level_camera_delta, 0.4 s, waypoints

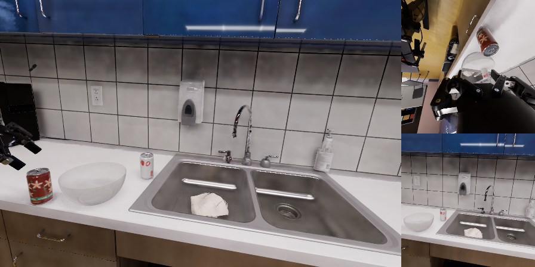R -460 216 472, 56 78 29, -33 -11 94, 87. Camera 384, 1 23 97, 100 -6 0

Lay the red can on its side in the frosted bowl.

R424546514506494468501
